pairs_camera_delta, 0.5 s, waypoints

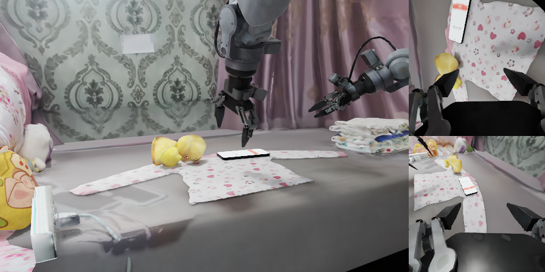R 344 -71 999, -84 49 25, 14 -25 96, 98. L 66 1 780, -7 82 57, 56 50 -65, 97. Camera 263, -1 -98 -20

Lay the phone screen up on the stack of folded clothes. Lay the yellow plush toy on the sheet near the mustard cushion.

R: position x=-156 y=+75 z=-4 rotation rx=-3.1 ry=-22.5 rz=-12.6 | L: position x=-93 y=-43 z=+89 rotation rx=-2.1 ry=-9.3 rz=-1.4 grip=+1
